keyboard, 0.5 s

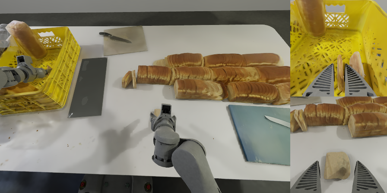R 77 646 262, 9 80 59, 99 0 -14, 110. L -675 646 597, -15 69 71, 98 0 21, 32. Camera 721, -2 86 51, 100 3 0

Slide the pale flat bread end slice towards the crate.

R> r1 z2 L> d4 r30 s19 z2
